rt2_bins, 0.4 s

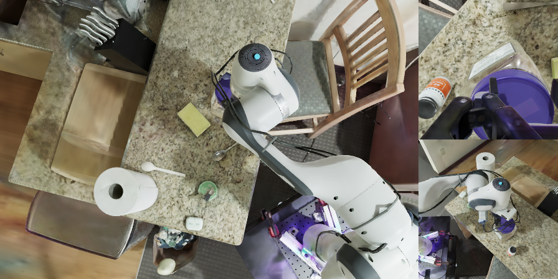R 591 44 216, -1 -2 -100, 3 100 -2, 56. Camera 407 273 1166, 14 -8 -99, -53 -85 0

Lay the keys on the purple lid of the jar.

0 102 165 123 126 129 135 107
